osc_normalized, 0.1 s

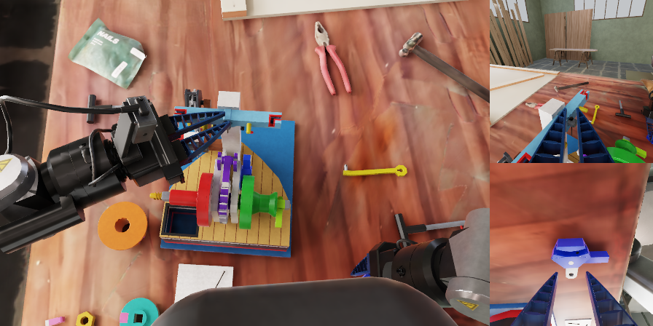R 174 -210 33, 2 28 -96, -99 14 2, 38. L 401 10 266, 37 -93 -3, -93 -37 -1, 13. Camera 134 -7 775, 37 -3 -93, -7 -100 0

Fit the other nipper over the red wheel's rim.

[0.003, 0.002, -0.013, 0.000, 0.000, 0.000, 0.23, 0.000, 0.000, 0.000, 0.000, 0.000, 0.000, 0.74]
